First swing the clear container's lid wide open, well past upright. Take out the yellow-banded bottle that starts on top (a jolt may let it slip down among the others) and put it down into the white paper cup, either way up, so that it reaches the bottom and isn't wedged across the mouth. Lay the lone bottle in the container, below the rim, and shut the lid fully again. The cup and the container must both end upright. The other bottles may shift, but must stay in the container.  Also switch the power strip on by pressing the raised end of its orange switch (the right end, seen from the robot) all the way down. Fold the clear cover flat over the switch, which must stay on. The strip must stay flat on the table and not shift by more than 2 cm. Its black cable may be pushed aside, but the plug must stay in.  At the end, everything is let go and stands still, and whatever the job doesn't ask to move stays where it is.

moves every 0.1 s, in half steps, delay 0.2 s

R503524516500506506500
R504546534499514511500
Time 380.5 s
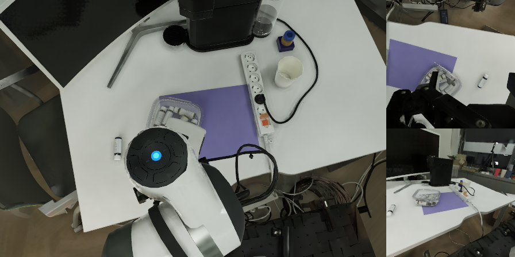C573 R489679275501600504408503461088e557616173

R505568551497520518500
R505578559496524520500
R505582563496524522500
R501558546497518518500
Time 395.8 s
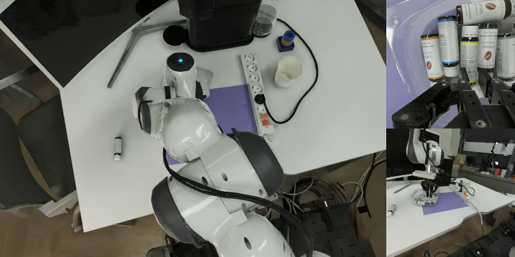C573 R486782346495599490417502556021e508637268

R501526498
R501526496
R501524496
R501524496
R501524496
R501524496
R501524496
R501524496504500501524
R501524496504500501524
R501526496504500501522
R501524496504500501513
R501524496
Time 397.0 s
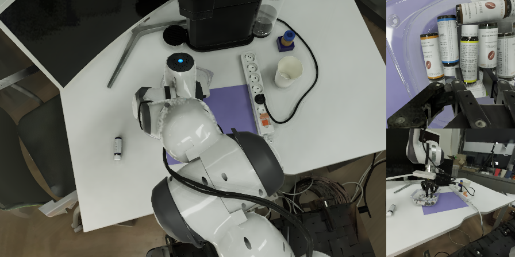C573 R486783346495599491417501556037e508637268

R500522494
R504522493
R504522493
R504522493
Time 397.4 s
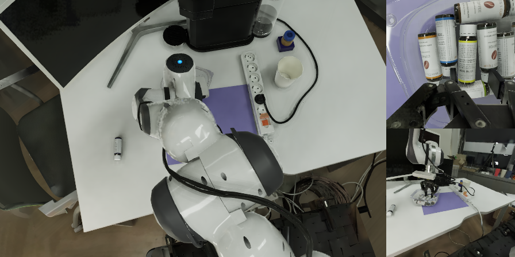C573 R486783346495600492417501556046e508637268

R504522493
R504520493
R504520493
R504520493
R504520493
R504520493
R504520493
R504520493
R506520492
R504520493
R504520493
R503508495
R500496500
R500490500494498500500
R499482498487498498500
R501482498478496496490
R504484501472496496490
R507488504472496496481
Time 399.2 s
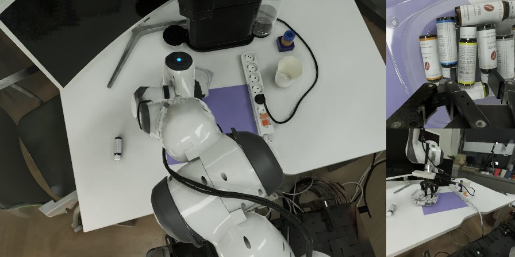C573 R485782345496599488416503555045e508638269

R509494508474496495489
R507496510482496497491
R503498510491498497500
R498498509
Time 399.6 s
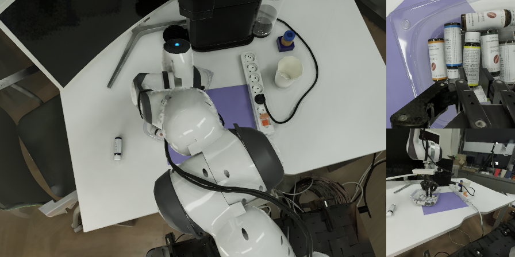C573 R486780344498597474415512552025e509640272

R497496505
R499492502
R499490502
R499492502
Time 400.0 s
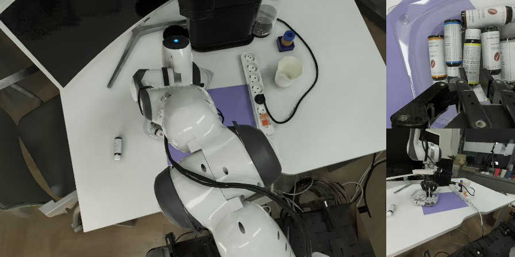C573 R486781345499596472415514551025e508642273

R501494502
R502496499
hold
hold
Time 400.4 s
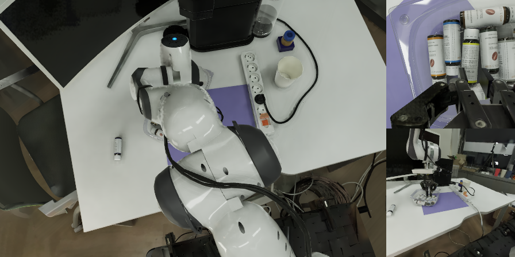C573 R486780346500596472415515551025e508643273

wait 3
R499508496
R499514496
R501520496
R501520498
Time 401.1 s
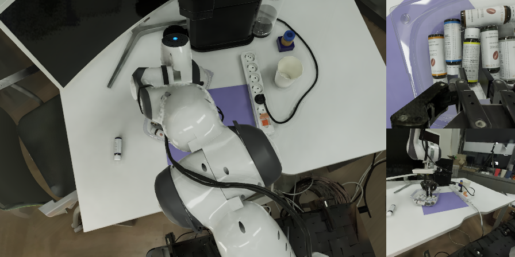C573 R486780346500596472415515551025e509643273

R502524499
R502526501
R501528502
R499528504
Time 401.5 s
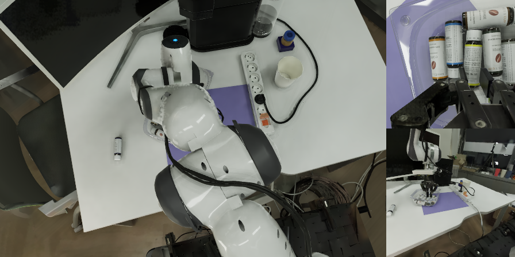C573 R486782344500596470415516551025e508643274

R498524507
R498524507
R498524507
R498524507
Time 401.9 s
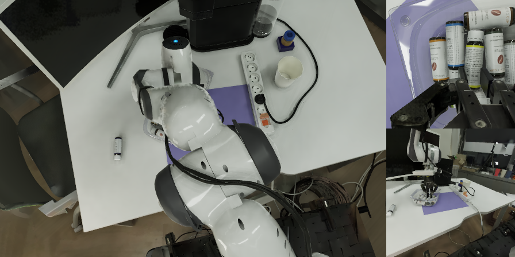C573 R487783344500595470415516551025e508644274

R500522506
R500522506
R500522506
R500522506
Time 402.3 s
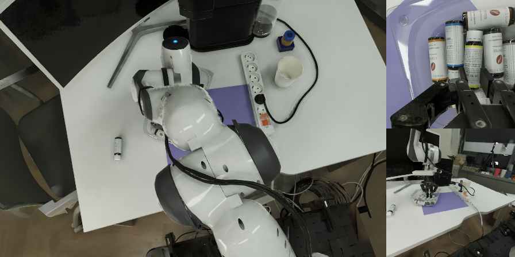C573 R486783344500596470415515551025e508644274

R502522506502500501475
R502522506502500501475
R502522506502500501478
R503524503502500501483
R503524503502500501483
